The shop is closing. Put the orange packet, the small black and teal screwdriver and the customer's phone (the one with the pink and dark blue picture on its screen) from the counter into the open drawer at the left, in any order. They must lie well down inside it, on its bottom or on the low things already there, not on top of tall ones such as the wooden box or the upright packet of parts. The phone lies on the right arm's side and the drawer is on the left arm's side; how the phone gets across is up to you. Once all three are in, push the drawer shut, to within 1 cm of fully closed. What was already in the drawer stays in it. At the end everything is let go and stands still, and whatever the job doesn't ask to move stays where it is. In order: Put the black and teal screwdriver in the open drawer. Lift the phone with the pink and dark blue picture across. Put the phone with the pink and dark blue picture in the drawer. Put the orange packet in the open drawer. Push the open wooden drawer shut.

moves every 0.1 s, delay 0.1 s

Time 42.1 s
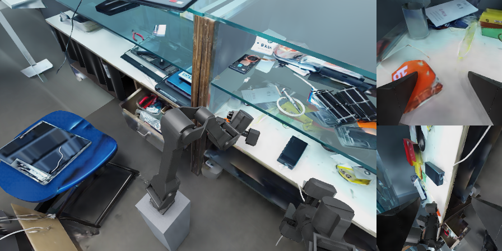C552 R583652307525555580470583452083 L555676388540559570589496454084

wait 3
L499503500
L500504499
L500504500
L500505499
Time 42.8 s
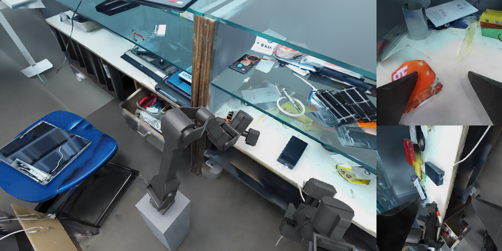C552 R583652307525555580470583452083 L555676388540559570588496454084

L500500500
L500500500
hold
hold
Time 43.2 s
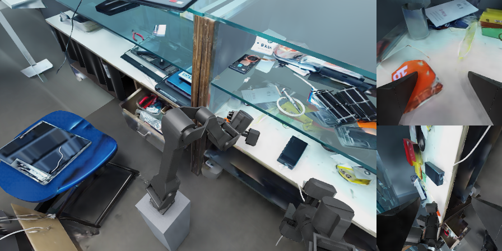C552 R583652307525555580470583452083 L555677388539559571589496454084

hold
L496502496
L493503492
L489502486
L487502483
